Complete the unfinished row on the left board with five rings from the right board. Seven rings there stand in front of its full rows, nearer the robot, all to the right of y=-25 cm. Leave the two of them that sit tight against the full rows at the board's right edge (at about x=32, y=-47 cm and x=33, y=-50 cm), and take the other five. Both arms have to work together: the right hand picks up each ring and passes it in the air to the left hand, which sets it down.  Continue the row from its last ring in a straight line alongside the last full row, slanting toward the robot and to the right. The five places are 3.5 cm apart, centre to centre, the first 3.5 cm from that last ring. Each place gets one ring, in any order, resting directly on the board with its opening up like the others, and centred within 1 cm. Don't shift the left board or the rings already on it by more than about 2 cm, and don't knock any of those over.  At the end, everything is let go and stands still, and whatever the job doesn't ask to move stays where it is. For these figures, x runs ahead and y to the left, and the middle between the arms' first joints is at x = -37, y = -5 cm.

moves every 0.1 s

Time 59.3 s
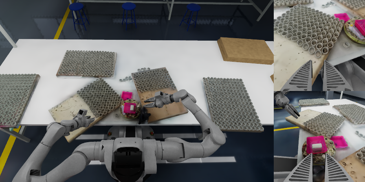C556 R525776404423562515519500598034e618730312 L417791377518581555595500469033e374704256

hold
hold
hold
hold
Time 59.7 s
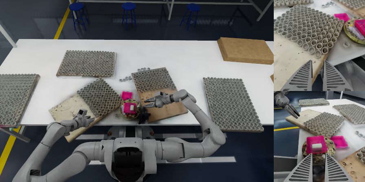C556 R525776404423562515519500598034e618730312 L417791377518581555595500469033e374704256

hold
hold
hold
hold
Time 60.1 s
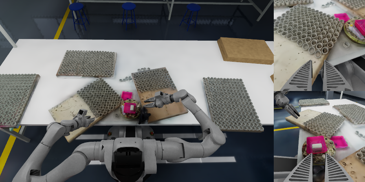C556 R525776404423562515519500598034e618730312 L417791377518581555595500469033e374704256

done
